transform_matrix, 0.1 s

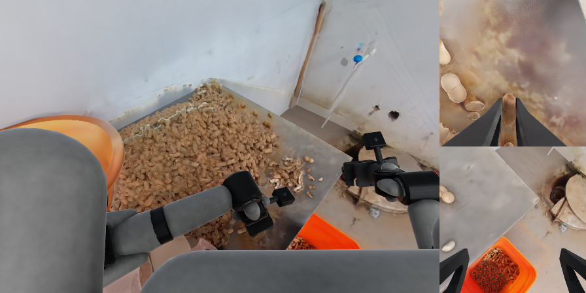R 472 -367 88, 72 -12 -69, 1 -98 18, 89. L 334 -50 14, 10 -29 -95, -94 -35 0, 13. Base. Camera 64 58 616, 69 0 -72, 0 -100 -1
right matrix: 0.696 0.010 0.718 0.472 0.134 -0.984 -0.117 -0.367 0.706 0.178 -0.686 0.088; gripper: 0.089
left matrix: 0.330 -0.938 0.104 0.334 -0.893 -0.347 -0.288 -0.050 0.306 0.002 -0.952 0.014; gripper: 0.013
base: 0.000 0.000 0.000

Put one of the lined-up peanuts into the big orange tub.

right matrix: 0.696 0.009 0.718 0.472 0.135 -0.984 -0.118 -0.367 0.705 0.179 -0.686 0.088
left matrix: 0.279 -0.957 0.084 0.333 -0.911 -0.292 -0.292 -0.046 0.304 0.005 -0.953 0.044; gripper: 0.010
